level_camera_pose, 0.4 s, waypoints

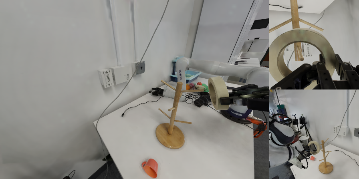R 264 158 218, -86 33 40, -45 -11 -88, 22. Camera 499, -2 45 89, 100 5 0
R566540305414533540455489412022

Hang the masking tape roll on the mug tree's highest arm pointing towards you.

R556548312414534539455488411001
